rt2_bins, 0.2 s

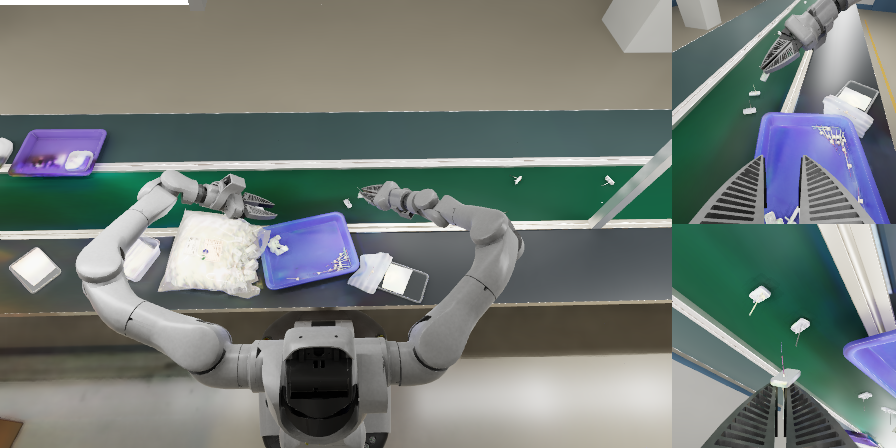R 708 -156 132, 60 54 -59, -77 58 -26, 7. L 568 174 220, 18 -75 -64, -96 -27 4, 36. Camera -183 -16 1326, 53 -2 -85, -2 -100 1

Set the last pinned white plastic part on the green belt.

0 148 97 113 129 128 106 255 128 128 128 128 128 128 177
